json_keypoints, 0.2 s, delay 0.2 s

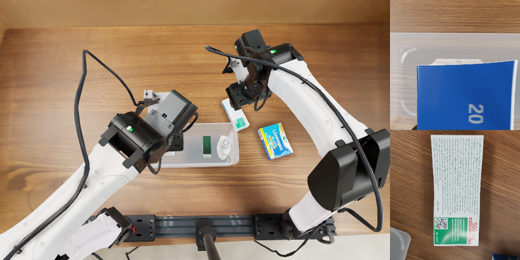R 361 -117 142, 13 5 -99, 38 -93 0, 66. L 236 106 209, 36 2 -93, 2 -100 -1, 37. Camera 61 30 788, 30 -1 -95, -1 -100 0
{"right": {"points": [346.2, -123.4, 261.0, 345.1, -77.7, 142.0, 377.6, -157.2, 142.1]}, "left": {"points": [191.9, 103.6, 320.7, 236.1, 77.2, 208.6, 235.0, 134.1, 209.3]}}

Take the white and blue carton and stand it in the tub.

{"right": {"points": [348.0, -123.1, 225.8, 344.1, -79.0, 106.5, 376.3, -157.5, 106.6]}, "left": {"points": [194.4, 96.3, 288.1, 237.7, 71.7, 175.7, 237.2, 125.5, 176.6]}}
